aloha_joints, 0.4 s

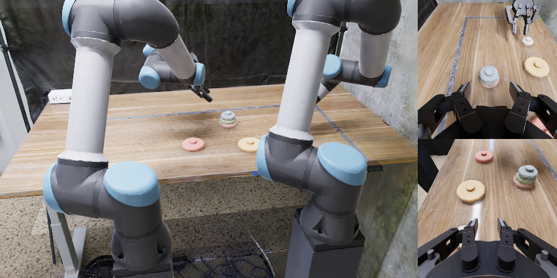R joints -217 -68 112 -104 -56 -136, 501 -289 70, 0 70 -72, 100 -1 0, 37. L joints -200 -57 97 -149 -132 63, 634 -13 141, 0 -71 -71, -100 0 0, 69. Camera -651 167 713, 85 -12 -51, -15 -99 -1
[-3.492, -0.999, 1.695, -2.595, -2.297, 1.097, 0.82, -3.789, -1.183, 1.960, -1.818, -0.981, -2.376, 0.43]

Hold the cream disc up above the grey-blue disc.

[-3.493, -0.997, 1.695, -2.596, -2.296, 1.097, 0.82, -3.897, -1.232, 2.076, -1.810, -1.031, -2.502, 0.43]
